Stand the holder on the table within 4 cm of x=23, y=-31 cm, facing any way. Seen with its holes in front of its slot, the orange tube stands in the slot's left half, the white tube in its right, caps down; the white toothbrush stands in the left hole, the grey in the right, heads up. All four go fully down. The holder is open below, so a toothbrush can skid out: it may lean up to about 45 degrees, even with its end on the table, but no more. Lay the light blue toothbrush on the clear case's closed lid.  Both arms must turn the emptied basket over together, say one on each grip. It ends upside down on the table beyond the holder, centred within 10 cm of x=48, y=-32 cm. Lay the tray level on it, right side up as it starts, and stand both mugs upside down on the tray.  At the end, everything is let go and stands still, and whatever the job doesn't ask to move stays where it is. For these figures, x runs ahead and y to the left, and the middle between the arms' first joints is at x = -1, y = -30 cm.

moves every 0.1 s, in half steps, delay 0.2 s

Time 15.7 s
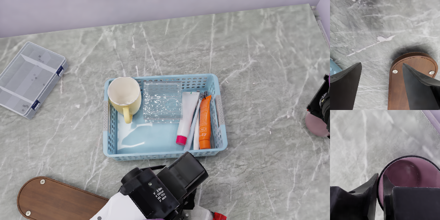C567 R601668327538569562585500448008 L495669262516599494469500405062

L436442529508470451500
R499466494 L444438531509472445500
R495438491 L452446526507474444500
R483416488500496500500 L453452525504476446500
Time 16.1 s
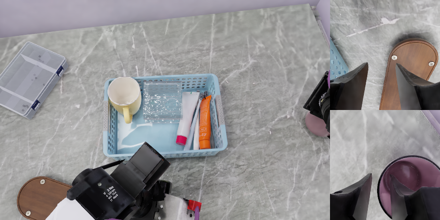C567 R602668328538568562586499448028 L485663265531595501483507402044

R473392493504494500500 L453454523504476446500
R448404496506484501500 L459454519506480448500
R418434492502474500500 L464456518506482448500
R415464488496470500500 L474462513505488456500
